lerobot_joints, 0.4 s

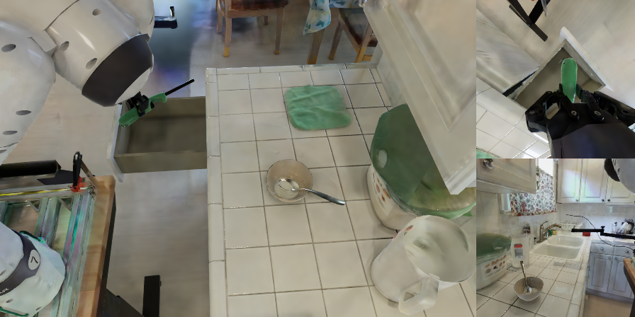R joints 20 53 49 -118 -66 139 71, 178 519 35, 0 0 -100, -66 75 0, 38. Camera 416 -238 834, 6 56 -83, 99 -11 0
{"j1.pos": 19.5, "j2.pos": 52.7, "j3.pos": 48.5, "j4.pos": -118.4, "j5.pos": -65.7, "j6.pos": 139.2, "j7.pos": 70.9, "grip.pos": 43}

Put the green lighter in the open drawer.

{"j1.pos": 22.2, "j2.pos": 56.5, "j3.pos": 45.1, "j4.pos": -115.9, "j5.pos": -68.9, "j6.pos": 141.0, "j7.pos": 72.6, "grip.pos": 1}
